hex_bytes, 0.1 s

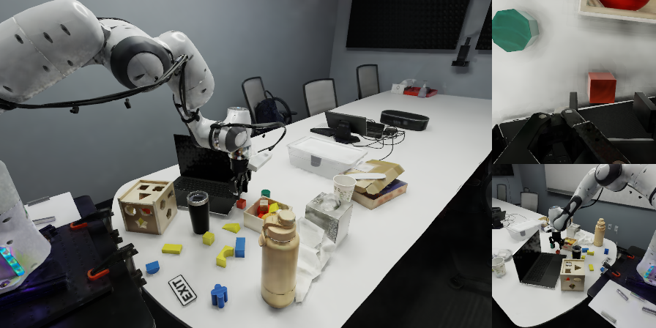R -28 568 899, 1 100 -1, -49 0 -87, 59. Camera 629, -1 44 90, 100 2 0

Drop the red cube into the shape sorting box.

80680680180080080055C
